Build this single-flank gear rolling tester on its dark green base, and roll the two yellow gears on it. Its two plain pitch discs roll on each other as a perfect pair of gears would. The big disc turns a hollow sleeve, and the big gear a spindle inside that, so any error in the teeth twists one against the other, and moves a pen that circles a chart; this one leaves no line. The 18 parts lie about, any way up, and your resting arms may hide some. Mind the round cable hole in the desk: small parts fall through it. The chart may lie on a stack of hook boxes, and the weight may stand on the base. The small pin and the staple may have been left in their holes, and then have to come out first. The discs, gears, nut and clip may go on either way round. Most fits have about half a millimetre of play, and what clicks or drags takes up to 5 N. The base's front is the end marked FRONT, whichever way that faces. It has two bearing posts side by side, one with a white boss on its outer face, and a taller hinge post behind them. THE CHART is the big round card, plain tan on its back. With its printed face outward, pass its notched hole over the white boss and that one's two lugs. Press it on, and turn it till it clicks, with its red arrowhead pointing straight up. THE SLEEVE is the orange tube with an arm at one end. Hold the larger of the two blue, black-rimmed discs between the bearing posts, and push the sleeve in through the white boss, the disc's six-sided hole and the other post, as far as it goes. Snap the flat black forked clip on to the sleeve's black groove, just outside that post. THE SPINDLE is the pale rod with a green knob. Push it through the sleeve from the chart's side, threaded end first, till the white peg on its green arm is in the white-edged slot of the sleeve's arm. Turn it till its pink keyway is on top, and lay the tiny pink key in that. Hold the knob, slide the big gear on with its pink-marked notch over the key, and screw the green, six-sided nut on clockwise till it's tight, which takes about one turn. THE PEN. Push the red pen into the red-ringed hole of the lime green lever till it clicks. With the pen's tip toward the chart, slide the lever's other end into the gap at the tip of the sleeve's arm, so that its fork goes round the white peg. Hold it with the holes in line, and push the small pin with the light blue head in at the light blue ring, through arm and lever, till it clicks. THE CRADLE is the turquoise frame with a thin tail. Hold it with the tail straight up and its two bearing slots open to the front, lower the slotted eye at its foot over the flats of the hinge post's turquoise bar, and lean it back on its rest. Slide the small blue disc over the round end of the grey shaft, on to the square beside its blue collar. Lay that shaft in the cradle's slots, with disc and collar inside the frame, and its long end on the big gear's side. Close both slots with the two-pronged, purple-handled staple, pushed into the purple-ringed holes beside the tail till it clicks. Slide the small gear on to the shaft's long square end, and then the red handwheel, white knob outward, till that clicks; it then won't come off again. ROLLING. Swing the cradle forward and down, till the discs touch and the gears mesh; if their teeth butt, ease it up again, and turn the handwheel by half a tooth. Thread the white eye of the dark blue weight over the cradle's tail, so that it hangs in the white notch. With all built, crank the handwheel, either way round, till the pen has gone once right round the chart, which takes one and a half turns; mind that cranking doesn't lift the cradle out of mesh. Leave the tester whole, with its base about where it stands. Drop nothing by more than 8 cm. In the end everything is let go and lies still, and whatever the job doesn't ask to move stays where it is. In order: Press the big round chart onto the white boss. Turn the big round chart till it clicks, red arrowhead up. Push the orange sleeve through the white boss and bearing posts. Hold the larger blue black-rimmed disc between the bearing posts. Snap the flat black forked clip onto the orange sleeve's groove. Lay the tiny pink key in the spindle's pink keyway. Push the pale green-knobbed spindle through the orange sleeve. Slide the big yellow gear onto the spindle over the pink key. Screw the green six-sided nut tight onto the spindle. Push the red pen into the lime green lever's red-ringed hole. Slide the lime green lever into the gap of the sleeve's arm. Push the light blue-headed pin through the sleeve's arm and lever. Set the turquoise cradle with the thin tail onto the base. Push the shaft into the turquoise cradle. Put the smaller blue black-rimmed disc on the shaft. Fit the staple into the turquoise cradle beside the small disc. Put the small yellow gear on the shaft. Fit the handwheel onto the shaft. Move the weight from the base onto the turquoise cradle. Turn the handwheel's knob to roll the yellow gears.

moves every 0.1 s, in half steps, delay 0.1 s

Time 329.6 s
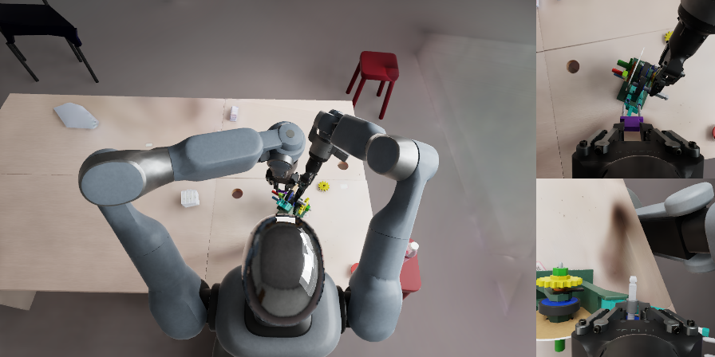C559 R526756373465581453457441431016e574643339 L511719363504599514598500479021e425628321

R495500493
R498498496
hold
hold
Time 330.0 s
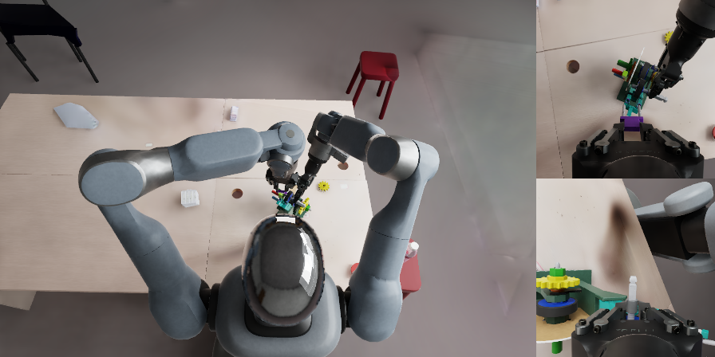C559 R525756372465581452457441431016e574642339 L511719363504599514598500479021e425628321

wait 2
R494500497
R490502495
R491502493
R491502493
R493502493
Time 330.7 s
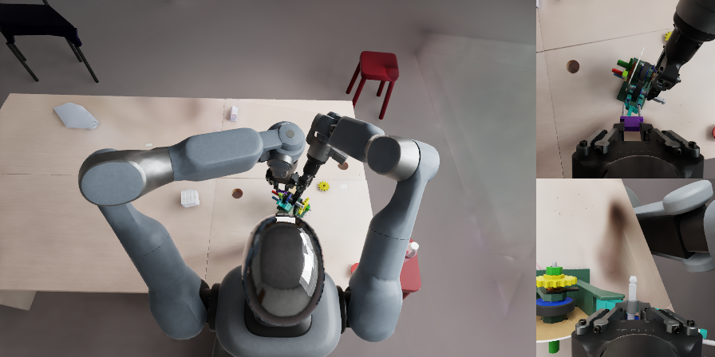C559 R524757371465581453457441431016e574642339 L511719363504599514598500479021e425628321

R493504491
R493504491
R493502489
R495500493
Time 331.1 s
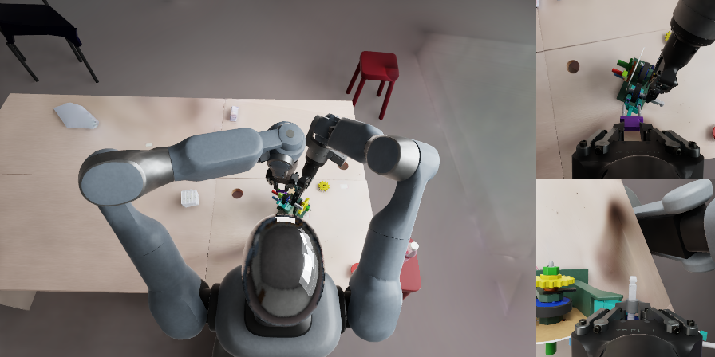C559 R523757370465581453457442431016e574642339 L511719363504599514598500479021e425628321

R496500496
R496500496
R496500496
R496500496
R496500496
hold
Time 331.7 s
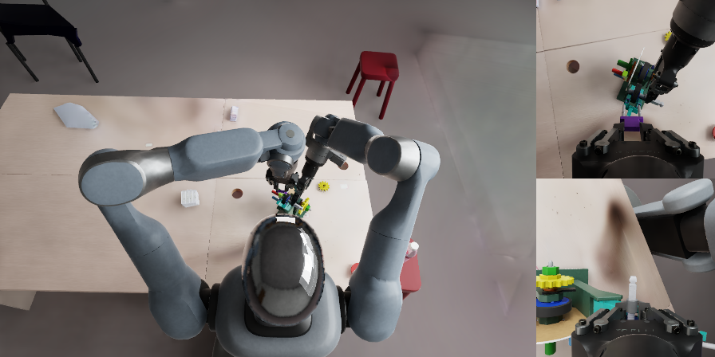C559 R523757369465581453457442431016e574641338 L511719363504599514598500479021e425628321

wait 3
R500502500
R498502498
R496504496
R496504496
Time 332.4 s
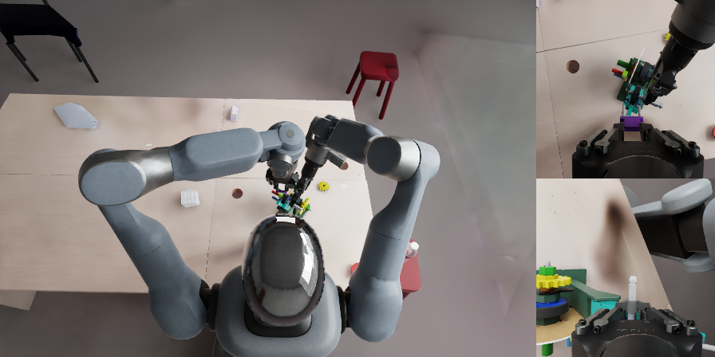C559 R522758369465581452457441431016e574641338 L511719363504599514598500479021e425628321

R497504494
R497502494
R498502496
hold
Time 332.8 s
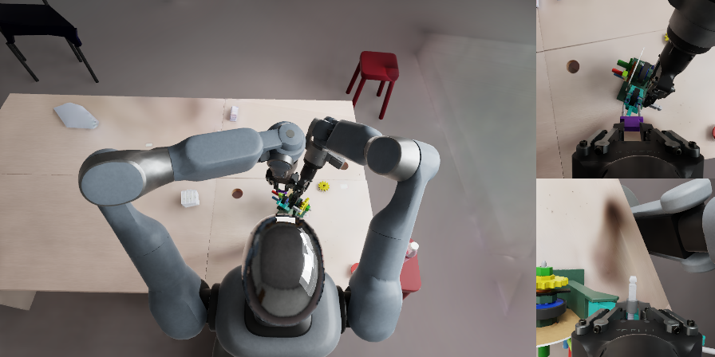C559 R522758367465581452457441431016e574641338 L511719363504599514598500479021e425628321

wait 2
R500502498
R496504496498500500490
R495504493
R495504491
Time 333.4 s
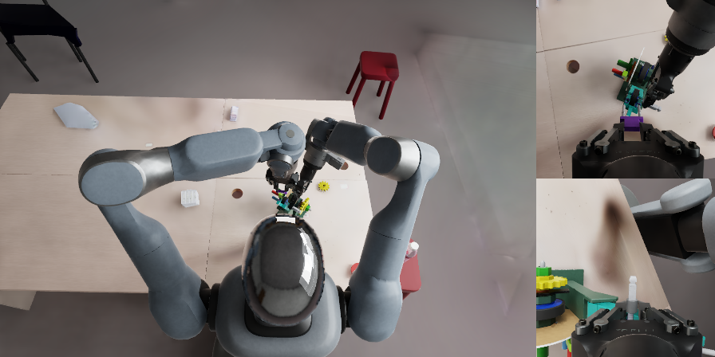C559 R521759367465581452457441432016e574641338 L511719363504599514598500479021e425628321

R497502494
hold
hold
hold
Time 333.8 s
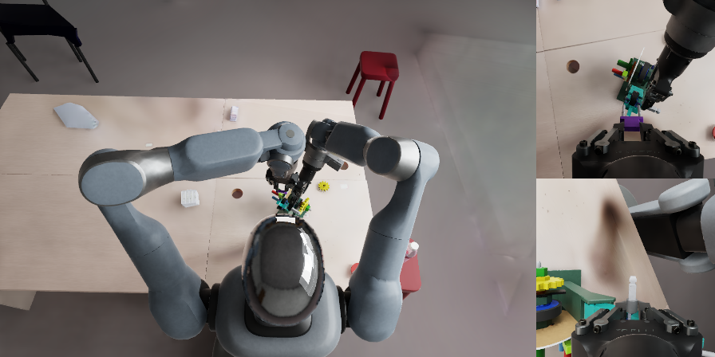C559 R521759366465580452457440432016e574642339 L511719363504599514598500479021e425628321

L500500500497484494490
L500498498495470487490
L498498502495466487490
L498500500493466487490
L498502500493466487490
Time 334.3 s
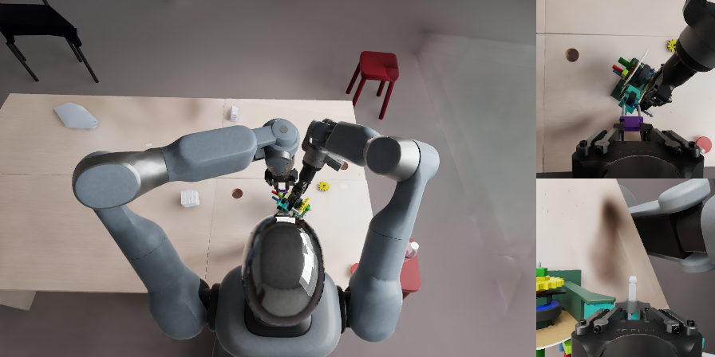C559 R521759366465580452457440432016e574642339 L512718363509599512600491500021e423628319

L496502500493466487490e488490475
L496502498493468487490e488488473
L494502501495466487490
L496502500493466487490
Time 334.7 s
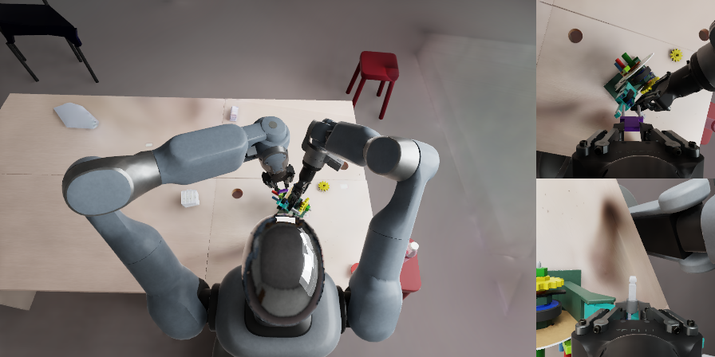C559 R521759366465580452457440432016e574642339 L512718363517598511595481525021e420627316

L496502498493468487490
L496502500493466487490
L496504498493466487490
L496504498493468487490
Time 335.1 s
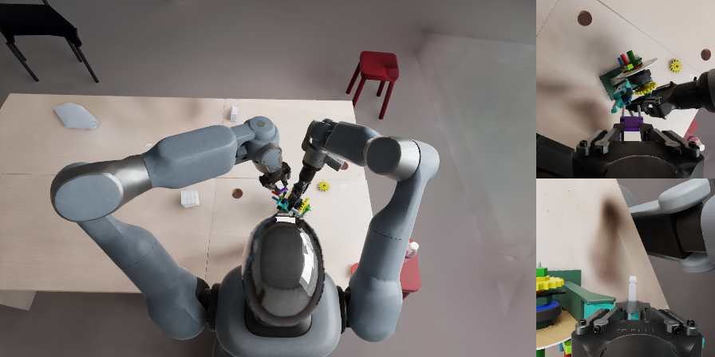C559 R521759366465580452457440432016e574642339 L512717364524596511583474549021e415628313

L496504498493468487490
L496504498493466487490
L496504498493466487490
L496504498493466487490
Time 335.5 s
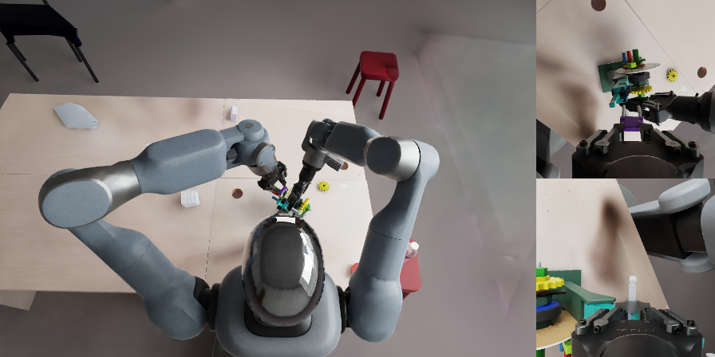C559 R521759366465580452457440432016e574642339 L512717363531594513565469569021e411629310

L496506498493466487490
L496506498495468489490e474516496
L496508498493468489490e476514494
L499508494493468487490
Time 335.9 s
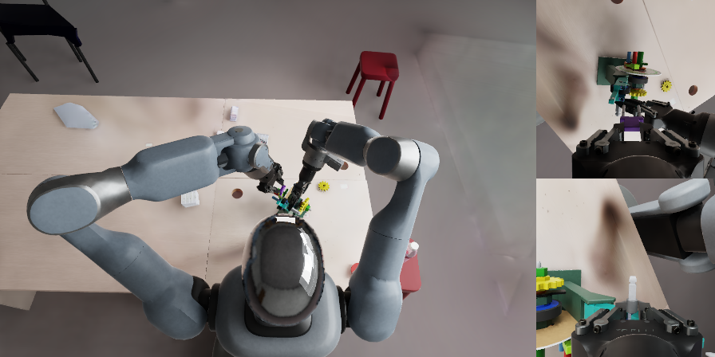C559 R521759366465580452457440432016e574642339 L512717364537591518542467585021e406632308

L496508498493466487490
L496508496493468487490
L496508498493468487490e499486468
L496510496493468487490e506476460
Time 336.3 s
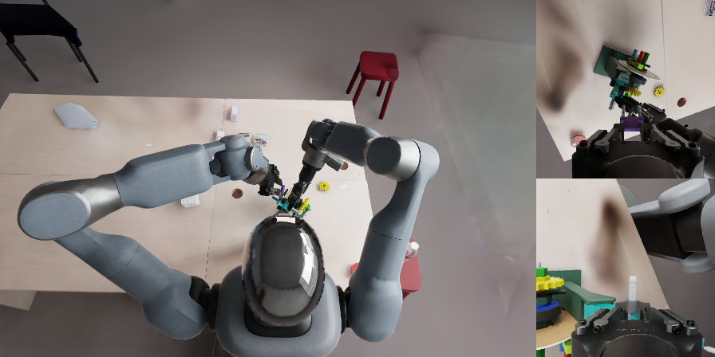C559 R521759366465580452457440432016e574642339 L512718364541588523515469594021e402634306

L492510499495466489490
L492514497493466489490
L494516497493468489490e509482471
L494518497493468489490e520472462
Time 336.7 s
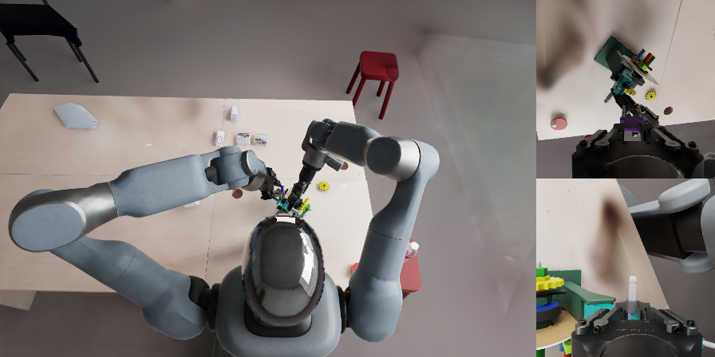C559 R521759366465580452457440432016e574642339 L512719364544585529488473596021e402631301

L494518499495466489490
L494520497495466489490
L494524495493468489490e527472466
L494524495493468489490e533470467
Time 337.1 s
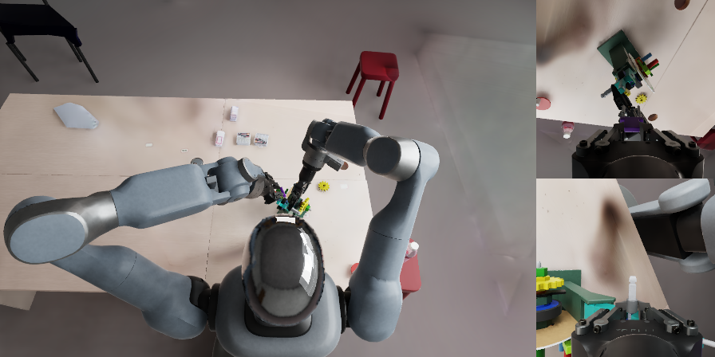C559 R521759366465580452457440432016e574642339 L512721364544582536462481590021e405627295

L490524499495468489490
L492526497493468487490
L492530495493466489490
L494528495495470491490
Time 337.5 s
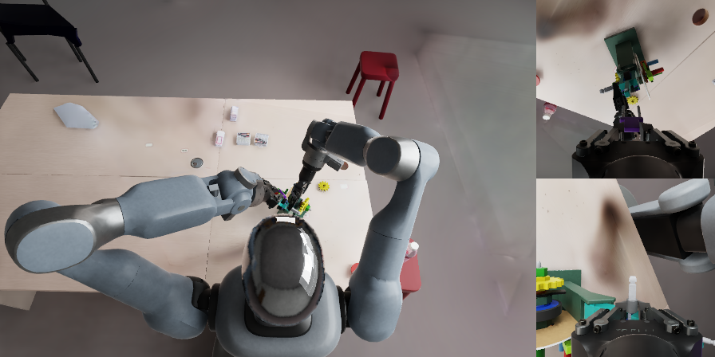C559 R521759366465580452457440432016e574642339 L511725364543580542442489580021e410623291

L494524495495476491490
L494520495495480493490
L494514495496490498490
L496514498498492498490e503500510
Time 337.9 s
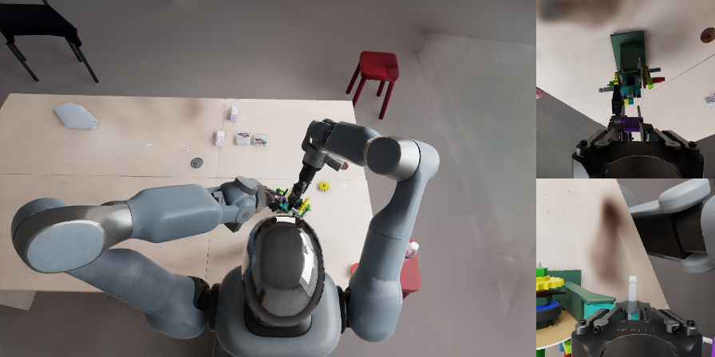C559 R521759366465580452457440432016e574642339 L511729364540578548426497567021e414621291

L498514500496486496490
L499518494494484495490
L498516496496484496490
L496512496498490498490
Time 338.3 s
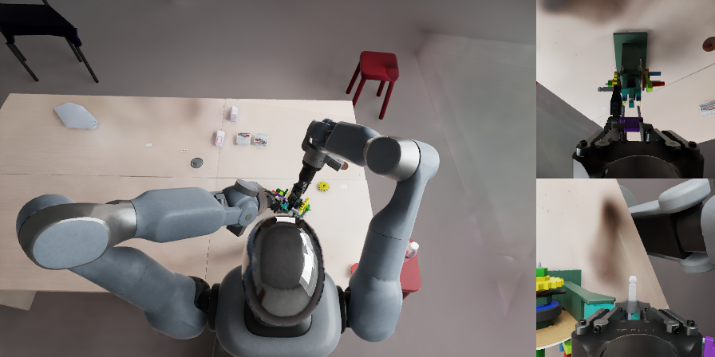C559 R521759366465580452457440432016e574642339 L511731364538578550419501559021e416620292

L498508496e495504508
L498504496e493504507
L498504496
L498504498
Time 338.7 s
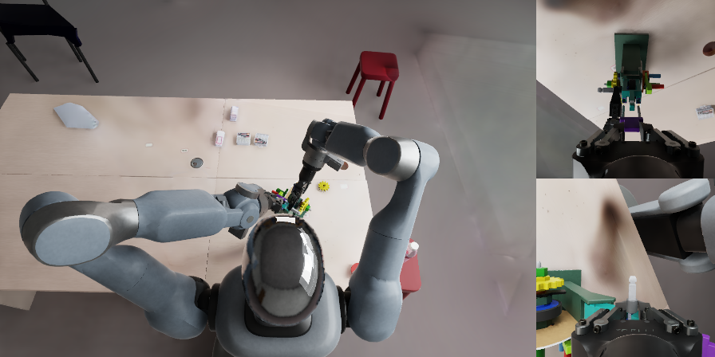C559 R521759366465580452457440432015e574642339 L511732364537578551418502557021e417620293

L498504498
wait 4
L500508500
L500512502500502502490
L498512500
L500508502
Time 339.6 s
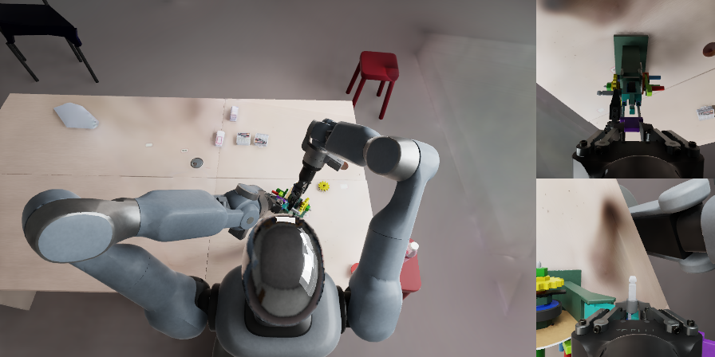C559 R521759366465580452457440432015e574642339 L510733364537578551418501557021e417620294

L500508502
L500508502
L502508502
L502508502
